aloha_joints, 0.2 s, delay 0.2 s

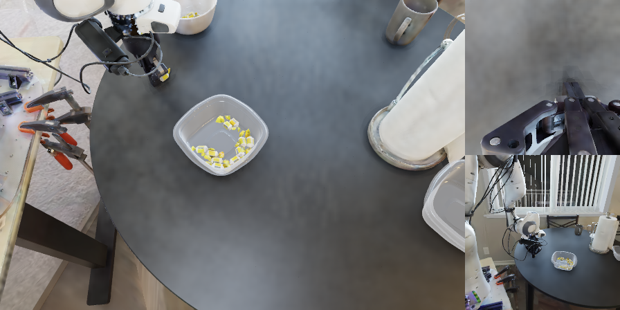R joints 10 19 7 -149 -6 167 -12, 411 134 21, 0 0 -100, -58 81 0, 3. Camera 560 -374 587, 4 46 -89, 100 -7 1
[0.167, 0.325, 0.127, -2.597, -0.107, 2.912, -0.213, 0.03]

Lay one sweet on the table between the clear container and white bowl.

[0.177, 0.326, 0.112, -2.598, -0.115, 2.912, -0.210, 0.03]
